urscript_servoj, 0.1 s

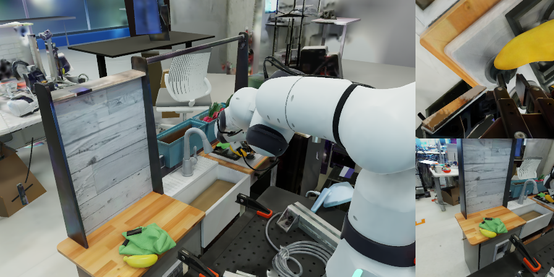R joints -15 98 -53 -50 62 150 69, 591 -575 48, 14 -42 -90, 81 -47 35, 16. Camera -29 538 724, 55 -71 -44, -79 -61 0
servoj([-0.2563, 1.7168, -0.9262, -0.8765, 1.0747, 2.6108, 1.2094])
rq_move(207)

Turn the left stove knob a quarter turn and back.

servoj([-0.2556, 1.7275, -0.9357, -0.8690, 1.0762, 2.6184, 1.2297])
rq_move(208)
